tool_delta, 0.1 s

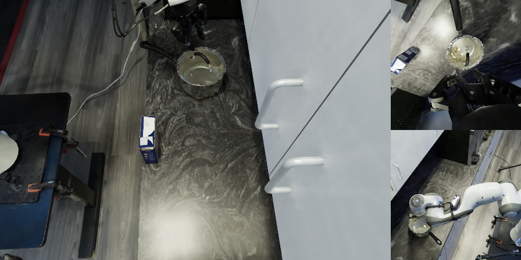R 0 664 650, 25 95 -19, 62 0 78, 50. Camera 880, 0 89 46, 100 0 0

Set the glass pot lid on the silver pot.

R500502501500500500501
